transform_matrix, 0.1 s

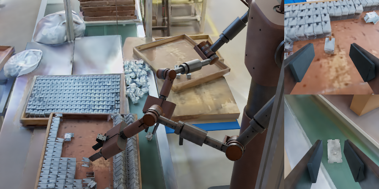R 550 49 28, 41 63 -66, 84 -54 0, 32. L 801 314 160, 74 -13 -66, -19 -98 -1, 55. Camera 705 1507 1312, -6 -80 -59, -100 8 0
right matrix: 0.363 0.839 0.406 0.550 0.554 -0.545 0.630 0.049 0.749 -0.004 -0.662 0.028; gripper: 0.032
left matrix: 0.643 -0.189 0.742 0.801 -0.135 -0.982 -0.132 0.314 0.754 -0.015 -0.657 0.160; gripper: 0.055

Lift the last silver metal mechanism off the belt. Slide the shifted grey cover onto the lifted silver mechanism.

right matrix: 0.368 0.837 0.406 0.550 0.549 -0.548 0.631 0.047 0.750 -0.009 -0.661 0.027; gripper: 0.031
left matrix: 0.619 -0.187 0.763 0.781 -0.128 -0.982 -0.136 0.324 0.775 -0.013 -0.632 0.155; gripper: 0.056
